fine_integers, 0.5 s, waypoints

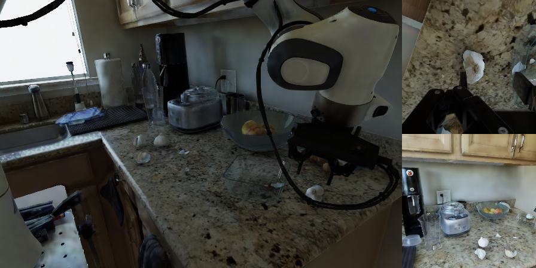R 604 -215 95, 17 25 -95, -40 90 16, 60. Camera 118 -491 405, 52 78 -36, 82 -57 -6
60392,-21479,9495,-5678,28486,3080,5964

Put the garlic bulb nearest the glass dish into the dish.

62093,-21948,8548,-5783,28131,3426,6026
